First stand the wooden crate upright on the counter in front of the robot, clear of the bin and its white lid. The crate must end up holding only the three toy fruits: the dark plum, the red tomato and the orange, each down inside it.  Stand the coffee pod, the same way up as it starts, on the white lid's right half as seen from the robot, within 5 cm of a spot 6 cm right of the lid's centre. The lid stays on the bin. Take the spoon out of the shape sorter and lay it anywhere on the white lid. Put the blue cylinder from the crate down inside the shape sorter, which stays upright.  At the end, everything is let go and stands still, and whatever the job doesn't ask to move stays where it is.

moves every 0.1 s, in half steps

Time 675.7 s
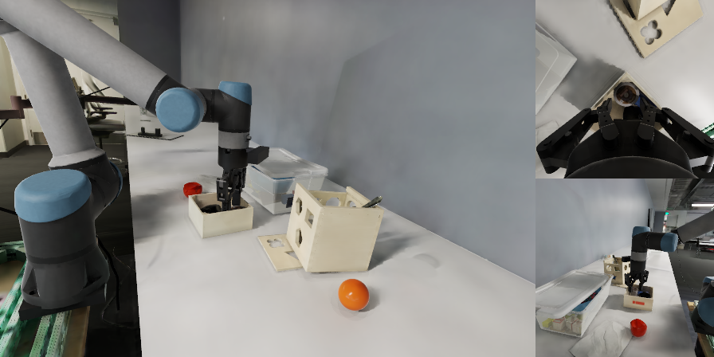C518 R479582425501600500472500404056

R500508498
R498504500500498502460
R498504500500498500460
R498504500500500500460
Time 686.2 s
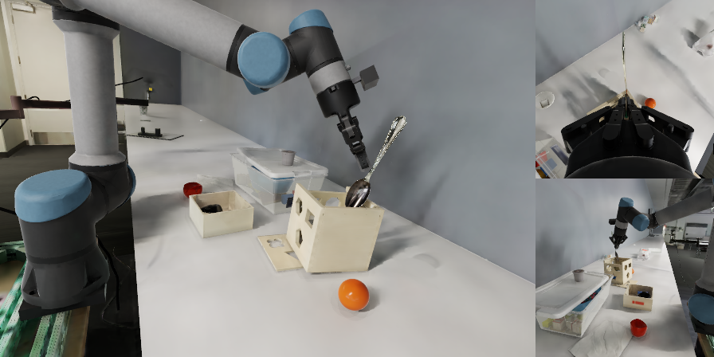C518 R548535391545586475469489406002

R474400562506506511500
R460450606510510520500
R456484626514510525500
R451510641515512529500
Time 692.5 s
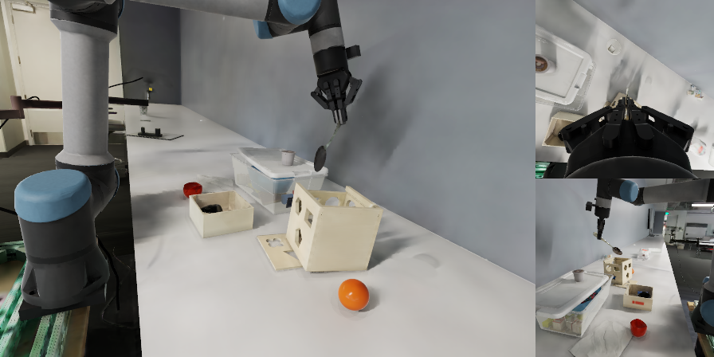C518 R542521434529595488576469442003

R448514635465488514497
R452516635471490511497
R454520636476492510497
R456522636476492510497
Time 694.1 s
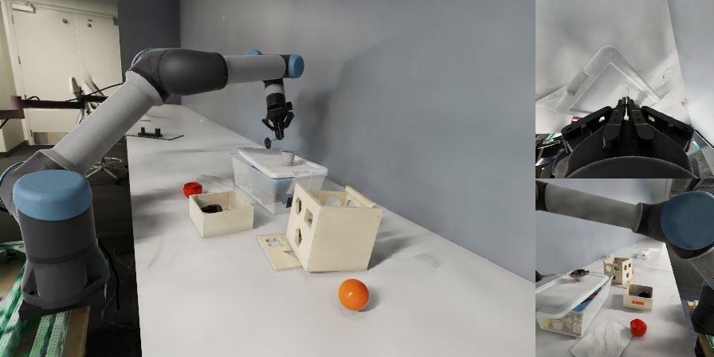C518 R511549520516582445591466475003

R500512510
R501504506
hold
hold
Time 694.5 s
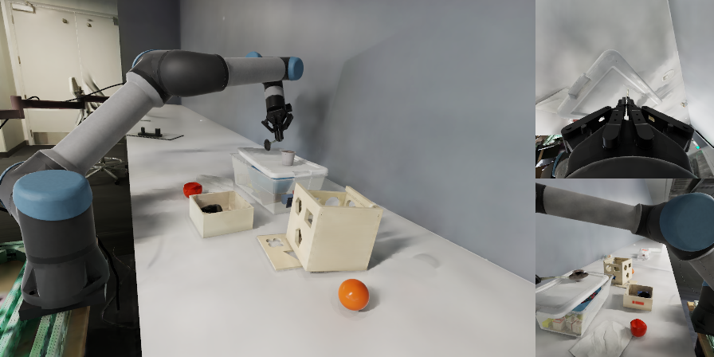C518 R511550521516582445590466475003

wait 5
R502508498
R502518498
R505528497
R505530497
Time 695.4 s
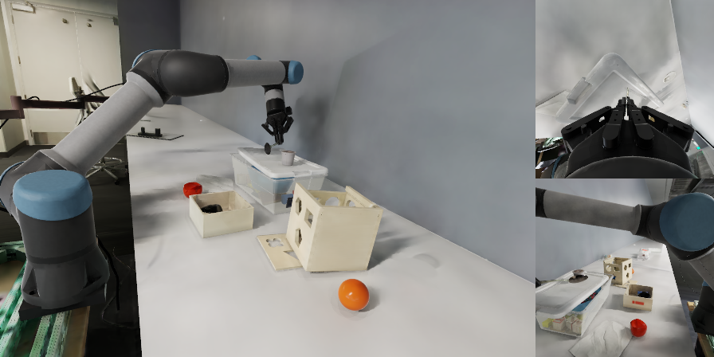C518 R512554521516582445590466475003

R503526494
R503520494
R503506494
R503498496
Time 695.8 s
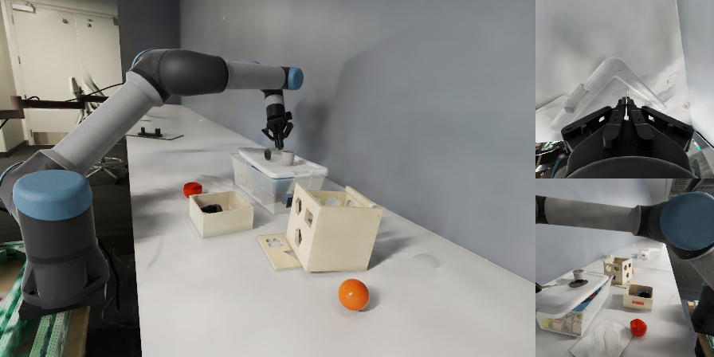C518 R512558521516582445590466475003

R501494496500500500525
R500494498500500500525
R500494498500500500525
R500494498500500500513
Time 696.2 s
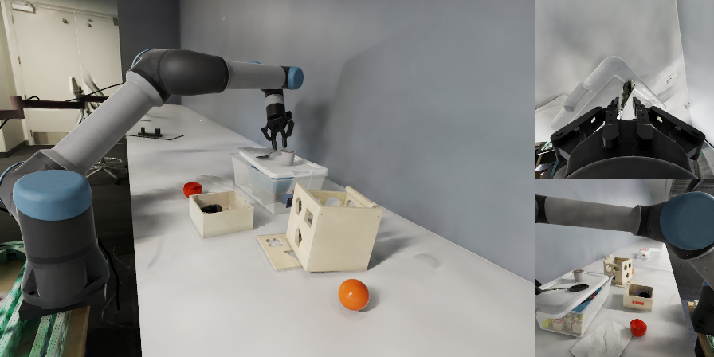C518 R512557521515582445591466475028

hold
hold
hold
hold
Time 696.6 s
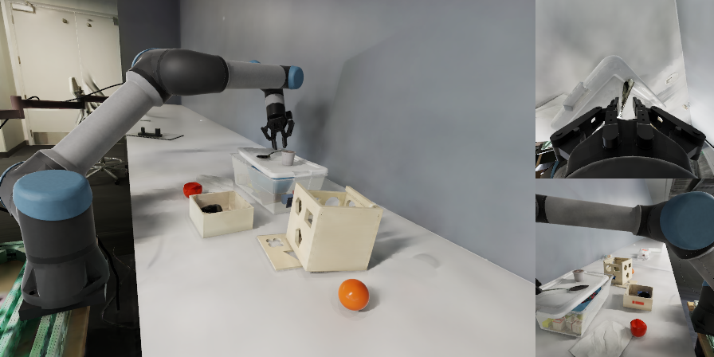C518 R512557521515582445591466475028

hold
R499488508
R495476515
R484448517502504498500
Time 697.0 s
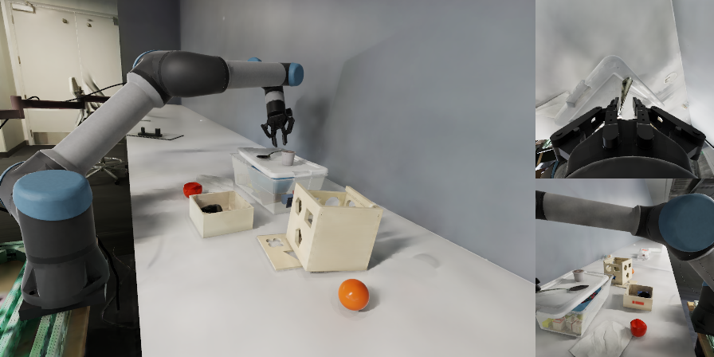C518 R512553522516582445590466474028

R473432513505508497500
R463450458512518492510
R459482407518524489510
R454502365521528488510
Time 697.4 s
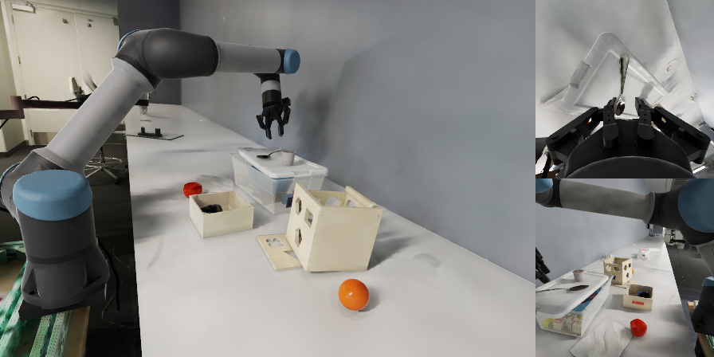C518 R506546512514585450585464462038

R456500368521528486500
R456500366519528487500
R457502364519530487500
R459502364519530487500
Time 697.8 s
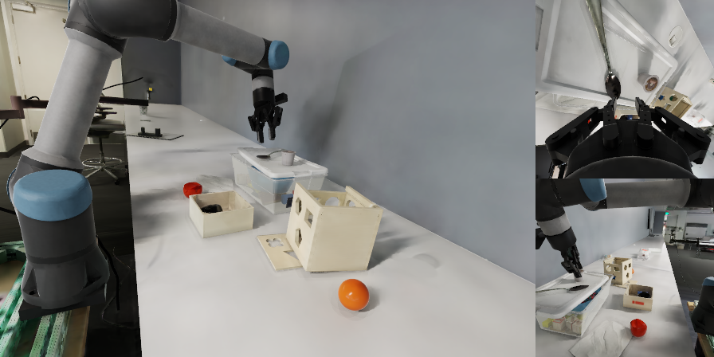C518 R498546487513590458573463443038

R458500366521530486500
R458502366521528486500
R458502366521528488500
R458512366519528487500
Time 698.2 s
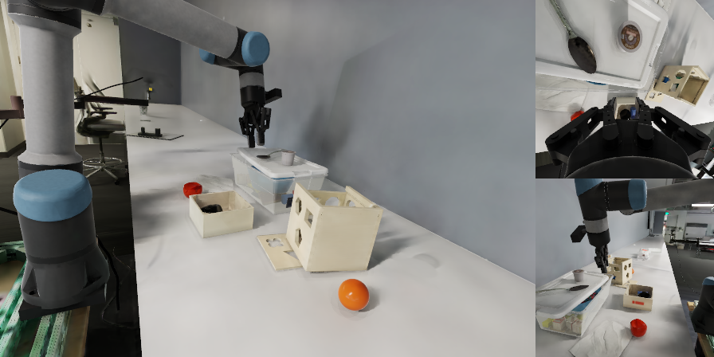C518 R490546462514593468558465426038

R458520368521530488500
R457540372514520490500
R458554376509512496500
R462570389
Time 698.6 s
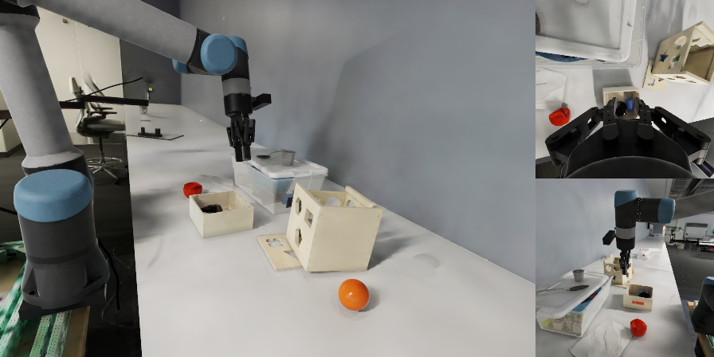C518 R483553439516595473547469418038

R464576398
R470570419
R474560432
R484542456
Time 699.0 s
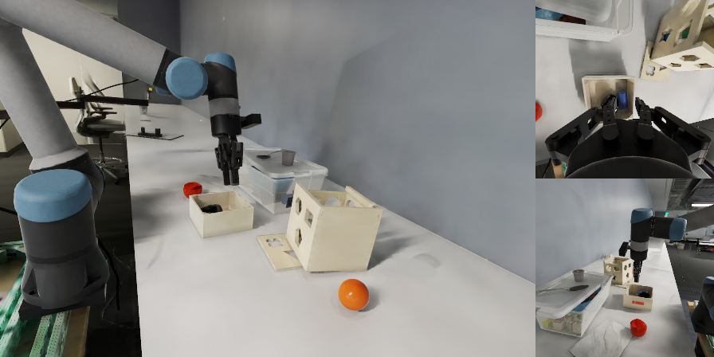C518 R477565424516595474547469417038

R488530469
R494514489
R497506495
hold
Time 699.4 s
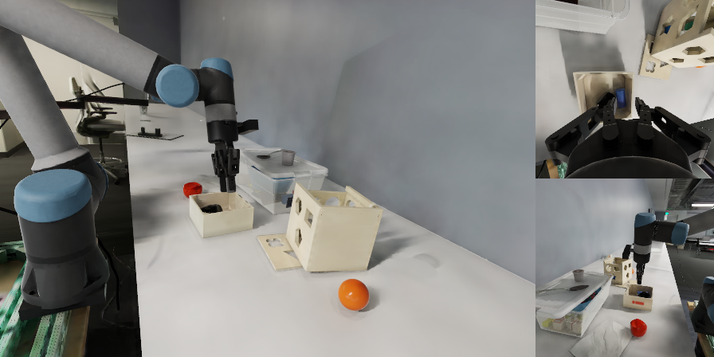C518 R476567421516595474547469417038

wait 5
R507514507494500497500
R512524512491500494500
R521544518483500491500
R525552519479500490500
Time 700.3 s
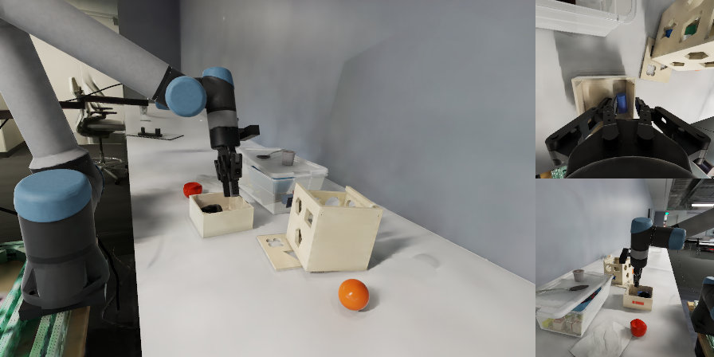C518 R479572423520592467545462419038

R518558514485500493500
R509554506494500497500
R501548496
R501542492
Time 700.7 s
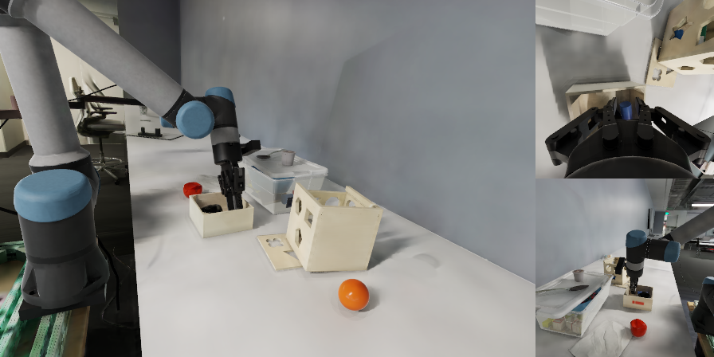C518 R481581424522591464544458421038

R498536487
R498534487
R487524485
R478514486
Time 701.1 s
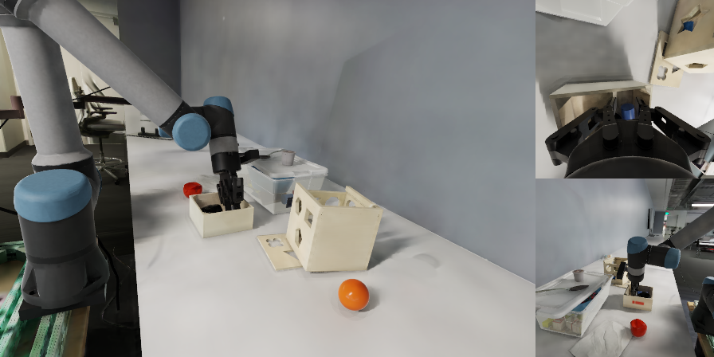C518 R480586422522591464544458421038

R474506485
R478502488
R487502492
R495500495
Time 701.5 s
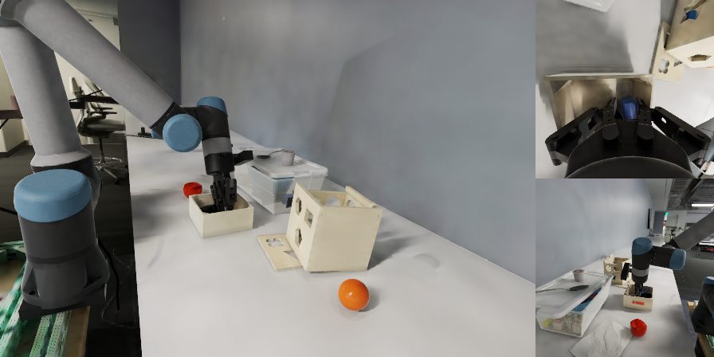C518 R477587420522591464544457421038

R500500498500500502495
R500500498500500502495
R500500498500500500462
R500500498500500500467
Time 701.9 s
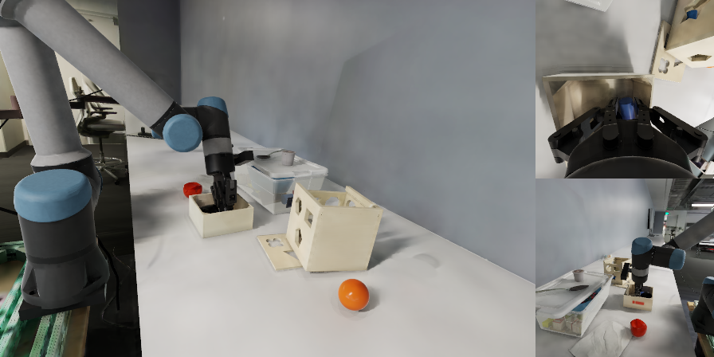C518 R477587420522591464545458421031

R500500498500500500468
R500500498500500500471
R500498500500500500471
R500498500500500500471
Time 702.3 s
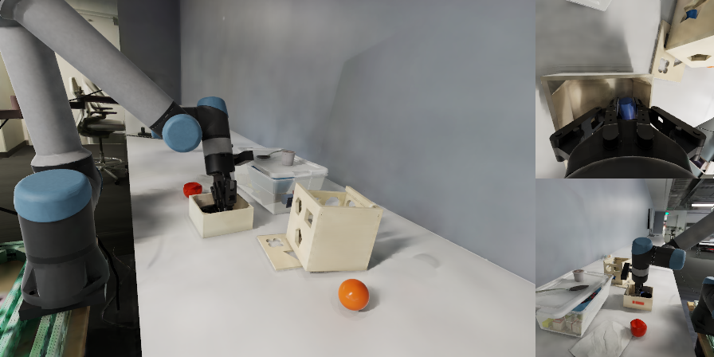C518 R477587420521591463545458421029

hold
hold
hold
hold
R502486502
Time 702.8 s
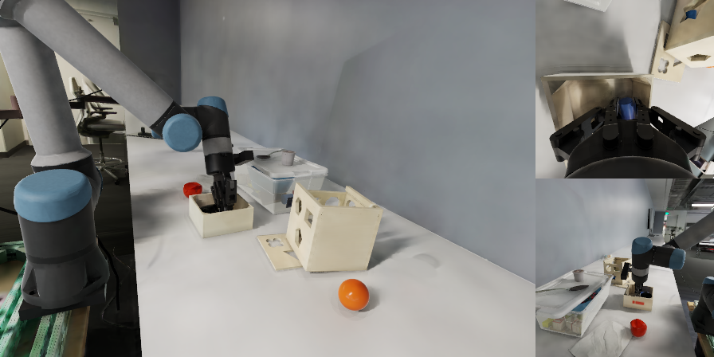C518 R477586420521591464545458421029

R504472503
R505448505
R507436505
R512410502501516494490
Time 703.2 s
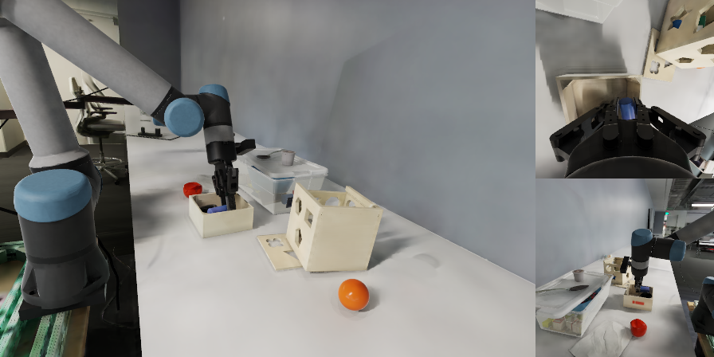C518 R478577420521591463544458421029

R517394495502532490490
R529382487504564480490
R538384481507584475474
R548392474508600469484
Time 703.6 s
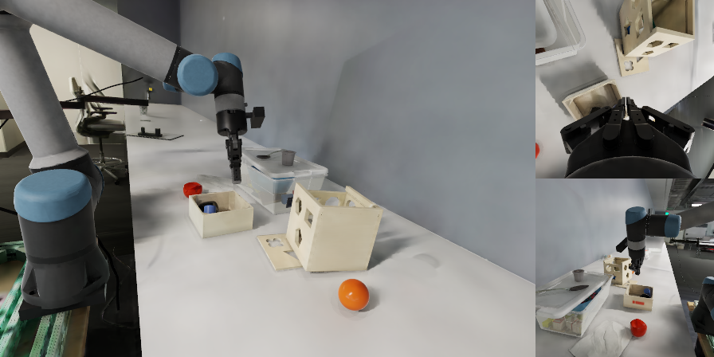C518 R483557418516590458503457410003

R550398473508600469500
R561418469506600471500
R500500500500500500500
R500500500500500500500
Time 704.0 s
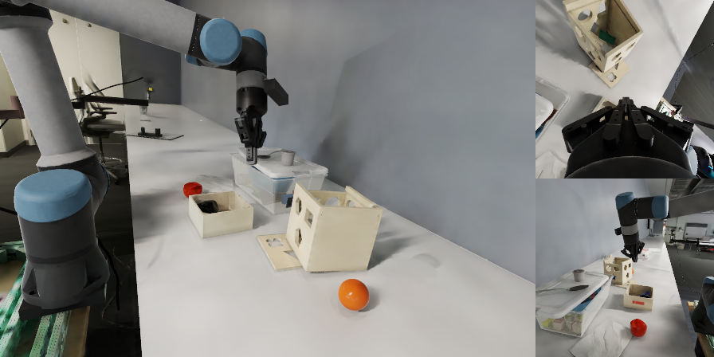C518 R488547415510589456465461414001

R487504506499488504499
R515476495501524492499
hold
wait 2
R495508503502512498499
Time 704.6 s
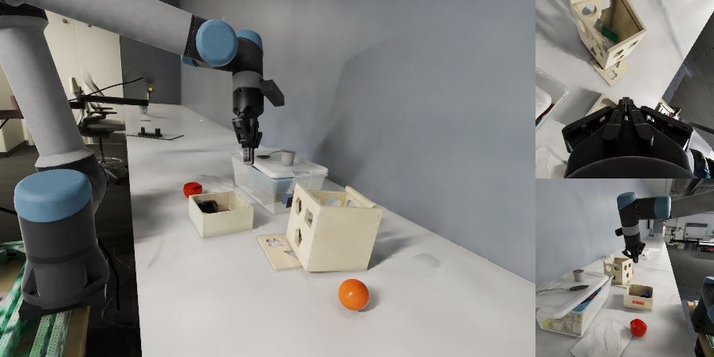C518 R489546415509589456462462416001

R489514506505526497499
R473530511510556492537
R465542514514576490537
R458550517516590489537
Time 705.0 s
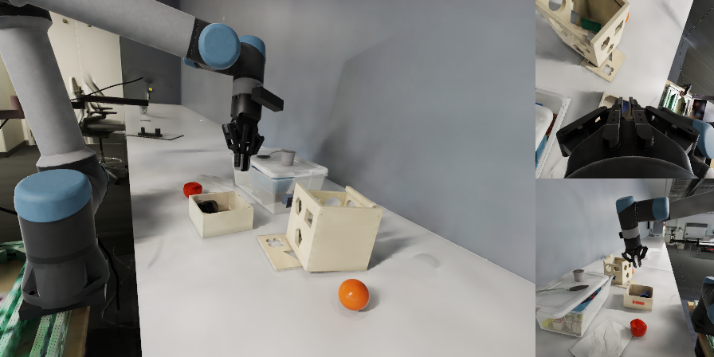C518 R484552417499592461433470432021

R458552519518592489523
R458552517516594489510
R463552515516594489500
R465558514514580490500
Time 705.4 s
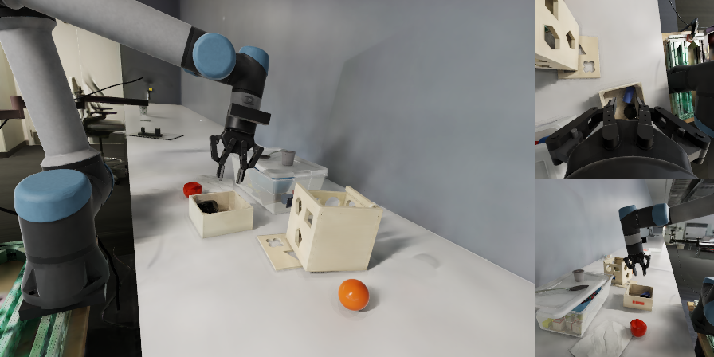C518 R477561420486596476404481479038

R465564514512566490500
R474554509509542494500
R484538507505528497500
R493516503502512498500
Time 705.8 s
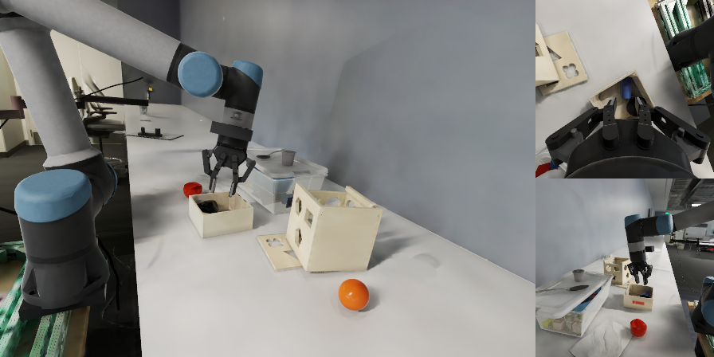C518 R472569422485598485401485504038

R496508501500506500500
hold
hold
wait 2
R498514498498500502500
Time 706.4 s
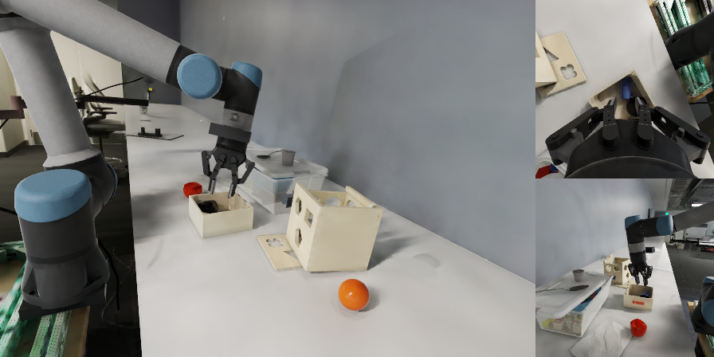C518 R472570422484598485401485506038

R497528495494500501500
R493544493491500502500
R492552490491498502500
R490554490
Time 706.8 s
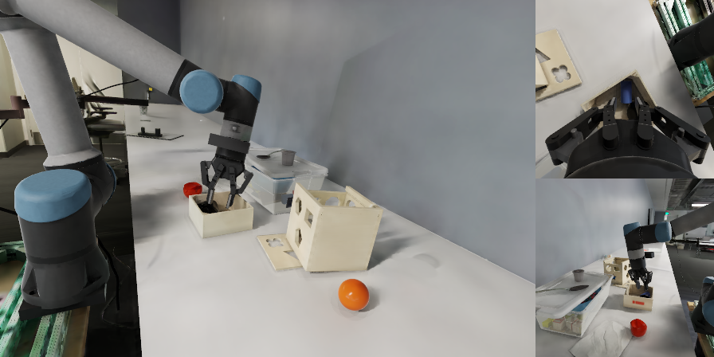C518 R471578421483597480401484506038

R490552490
R492544490
R494540491
R495530493
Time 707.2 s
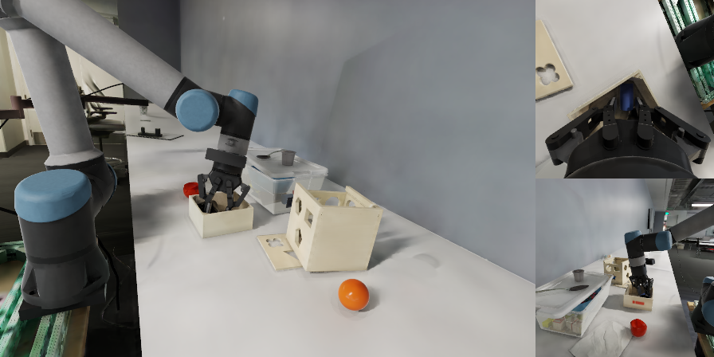C518 R470585419483597480401484506038

R495524495
R497514495
R499508496
R498502498500500500462
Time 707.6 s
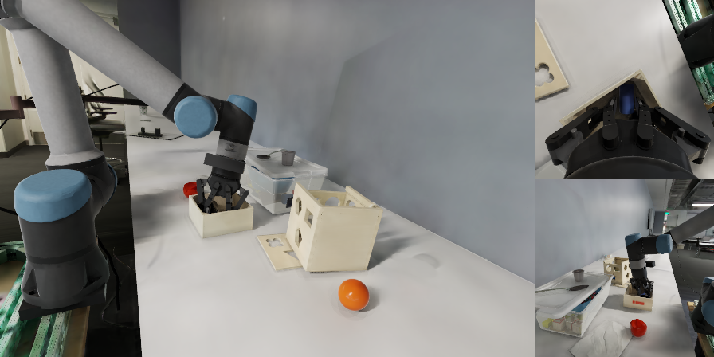C518 R469588419483597480401484506037

R498502498500500500462
R498502498500500500463
R500498500500500500472
R500500500500500500472
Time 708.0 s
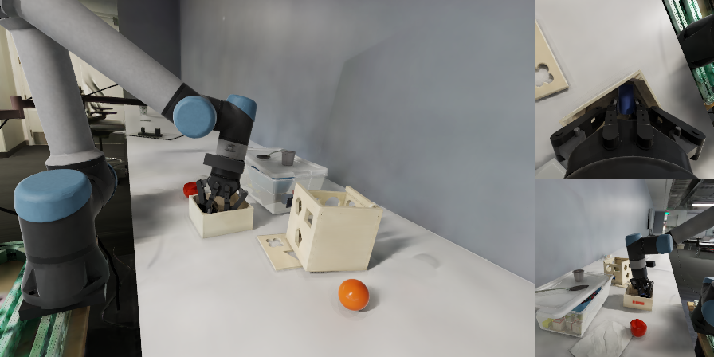C518 R469588419483597480401484506028

R500500500500500500472
R500500500
hold
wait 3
R500486502
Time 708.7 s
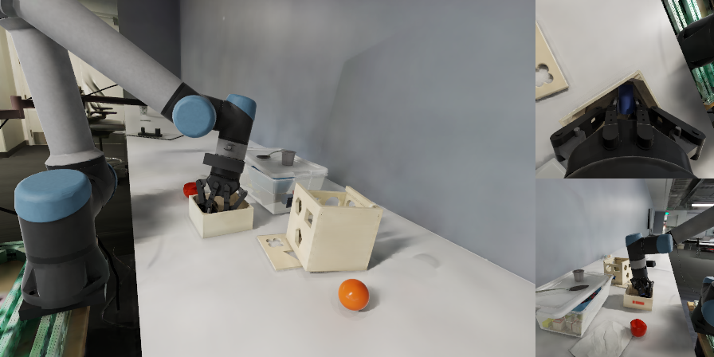C518 R469587419483597480401484506028

R502474502
R503456505
R503448507
R508426510
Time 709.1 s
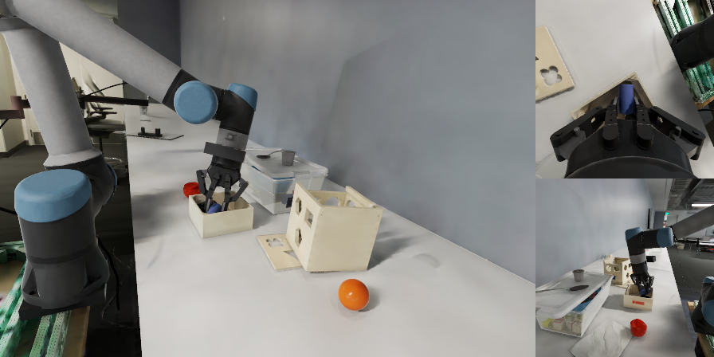C518 R469580419483597480401484506028

R514412513
R536392501501510496490
R552382485503520493490
R569374470504526491490
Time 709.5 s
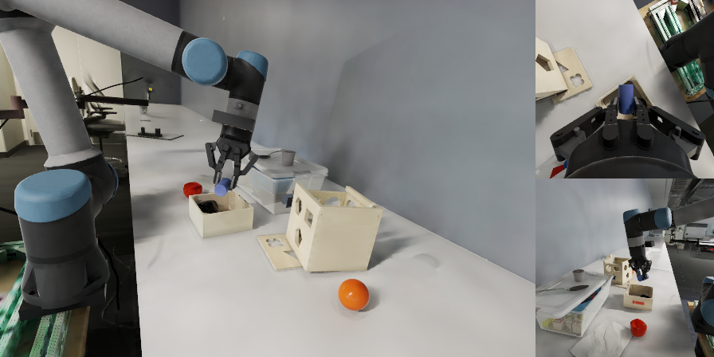C518 R476561418484597482402486513028

R571374467504528491490
R593392463502530488490
R608412457504532489490
R629454455504532489490
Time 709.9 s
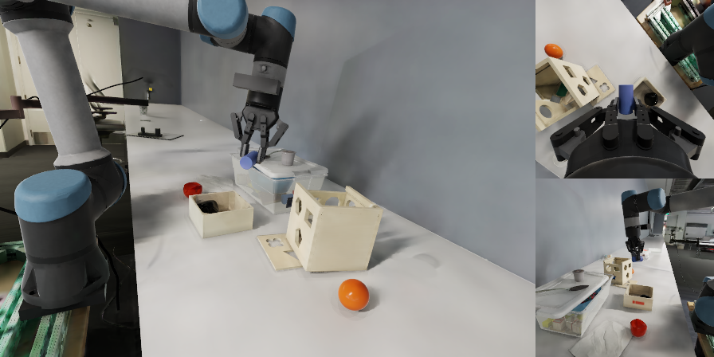C518 R493542411488598487405492531028

R637480455504534489490
R643504456504534489490
R643508454504532489490
R639512455504530491490
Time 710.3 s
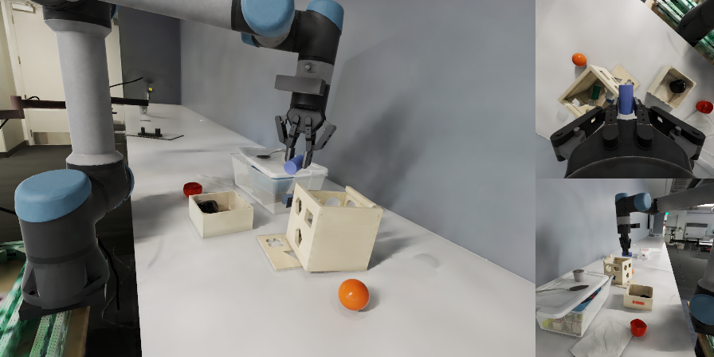C518 R519542403492599491413498550028

R636510457504530491490
R615508465503526493490
R597506470501522492490
R563504481501514494490
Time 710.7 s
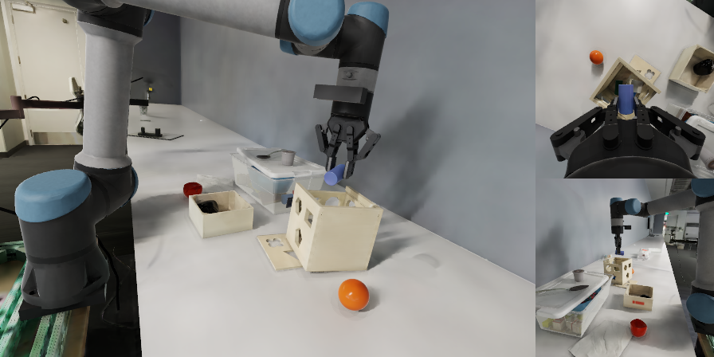C518 R539544397496600494422501562028

R545502486501510496490
R520500494
R511498496
hold
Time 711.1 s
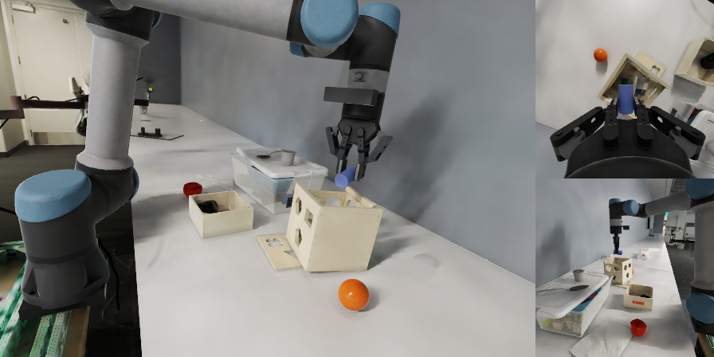C518 R542544396497600494424502565028

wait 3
R498512502
R495526503
R491550502
R491566502
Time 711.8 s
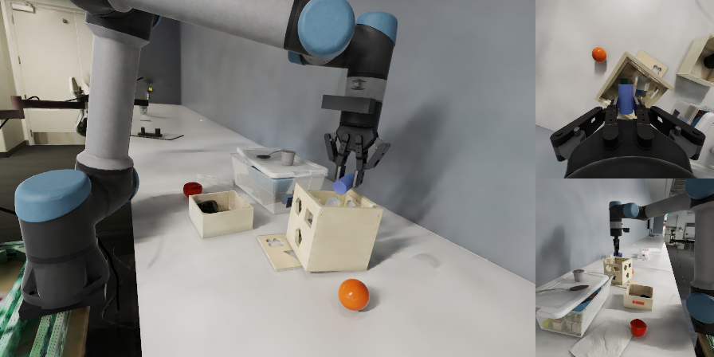C518 R542550396497600494424502565028

R491578502
R492580500
R492576500
R492572500
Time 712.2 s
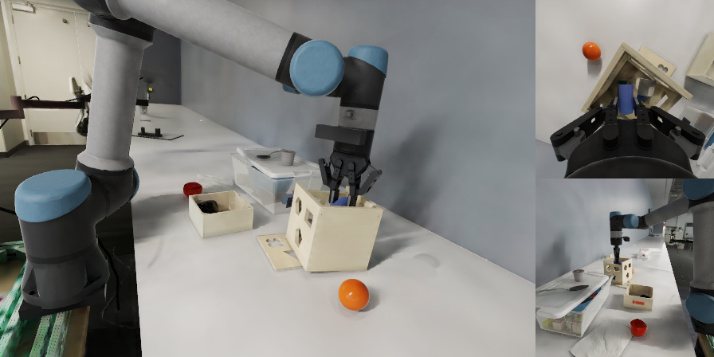C518 R541563396497600494424502565028

R494556501
R496542501
R496528501
R496524501
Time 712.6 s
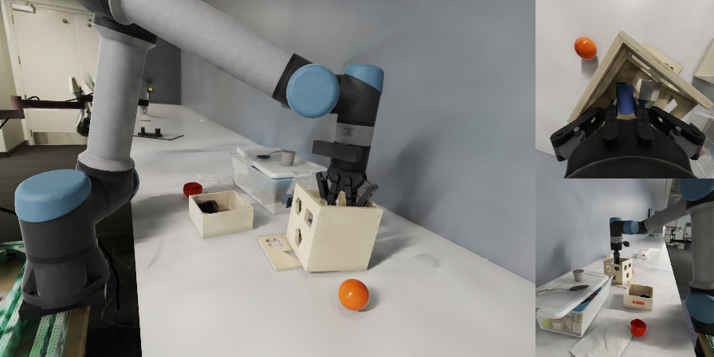C518 R540570396497600494424502565028

R496514501
R498508502
R498504502500498500514
R498504500500498500510
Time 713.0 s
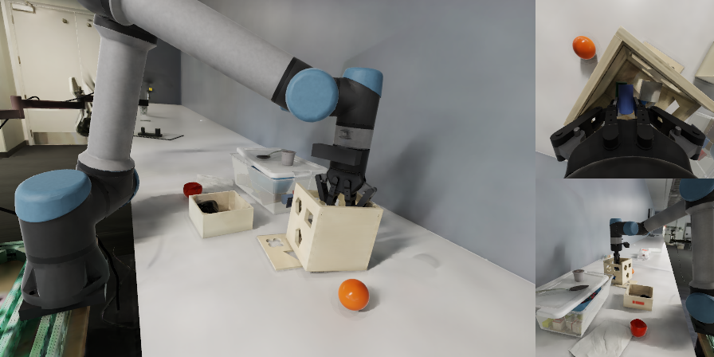C518 R540571396497600494424502565030

R498504500500500500510
R498500500500500500505
hold
hold
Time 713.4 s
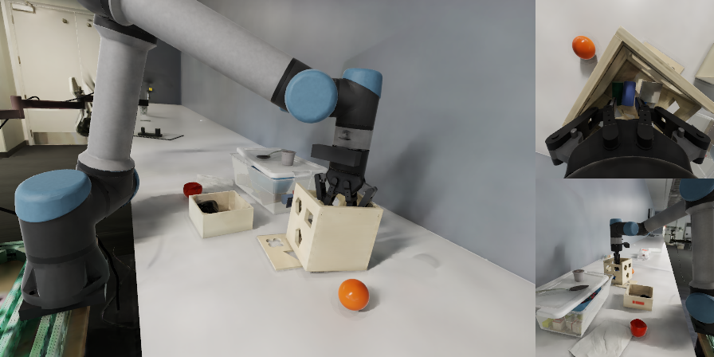C518 R540571396497600494424502565038

hold
hold
hold
hold
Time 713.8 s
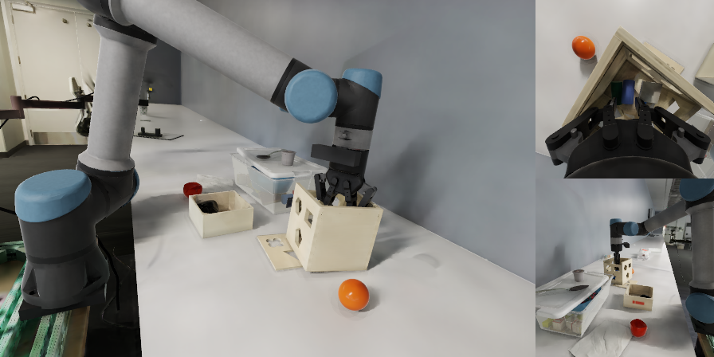C518 R540571396497600494424502565038

hold
hold
hold
hold
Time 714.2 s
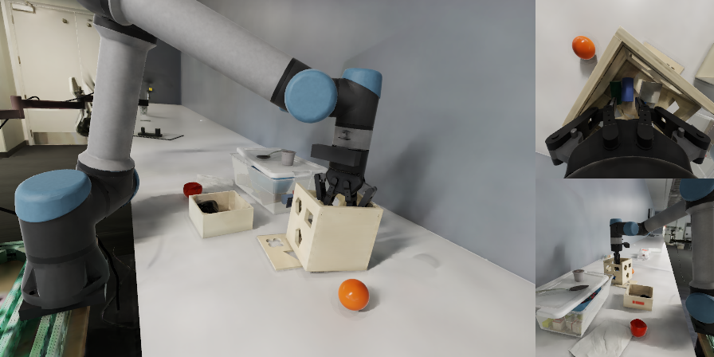C518 R540571396497600494424502565038

hold
hold
hold
hold
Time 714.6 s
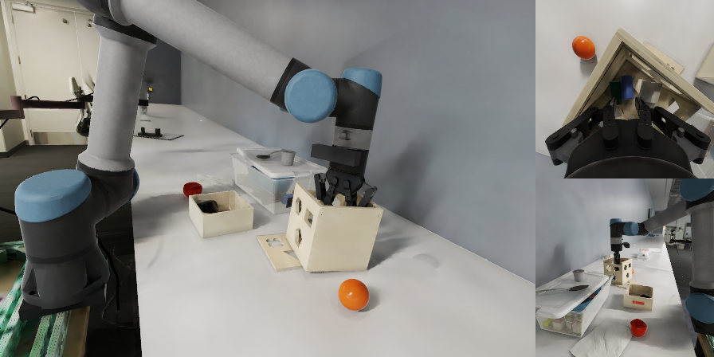C518 R540571396497600494424502565038

hold
hold
hold
hold
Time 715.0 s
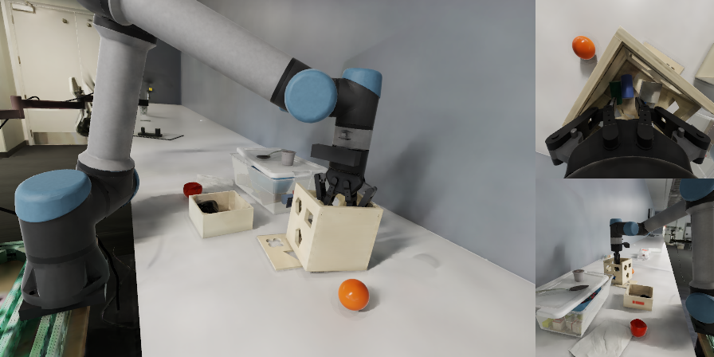C518 R540571396497600494424502565038

hold
hold
hold
hold
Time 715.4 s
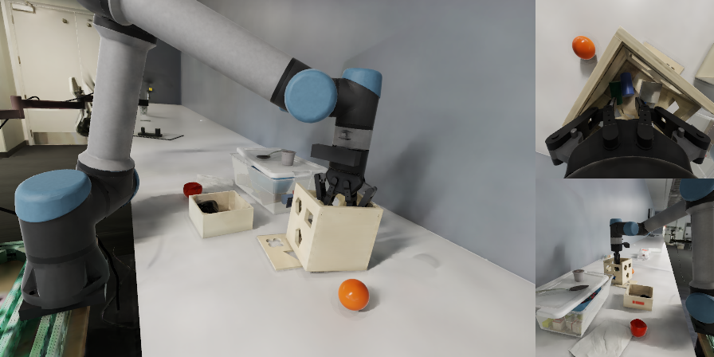C518 R540571396497600494424502565038

hold
hold
hold
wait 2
R502486500
